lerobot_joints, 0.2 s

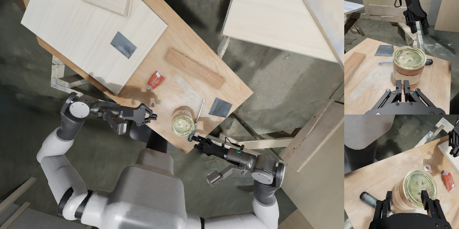R joints 17 72 -21 -122 32 -10 79, 222 -129 171, -25 76 -60, 77 53 35, 53. L joints 13 48 0 -122 -34 16 -66, 276 70 164, 5 -96 -26, -100 -5 1, 5. Camera 520 76 734, -35 -11 -93, 32 -95 -1
{"right_j1.pos": 17.3, "right_j2.pos": 71.6, "right_j3.pos": -21.1, "right_j4.pos": -122.4, "right_j5.pos": 31.5, "right_j6.pos": -9.7, "right_j7.pos": 79.5, "right_grip.pos": 73, "left_j1.pos": 12.6, "left_j2.pos": 48.1, "left_j3.pos": 0.4, "left_j4.pos": -121.6, "left_j5.pos": -34.3, "left_j6.pos": 15.6, "left_j7.pos": -66.1, "left_grip.pos": 7}

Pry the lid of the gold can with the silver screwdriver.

{"right_j1.pos": 32.5, "right_j2.pos": 71.6, "right_j3.pos": -42.2, "right_j4.pos": -125.3, "right_j5.pos": 29.2, "right_j6.pos": -18.2, "right_j7.pos": 79.7, "right_grip.pos": 66, "left_j1.pos": 7.8, "left_j2.pos": 45.8, "left_j3.pos": 10.3, "left_j4.pos": -122.8, "left_j5.pos": -31.5, "left_j6.pos": 15.5, "left_j7.pos": -62.9, "left_grip.pos": 1}
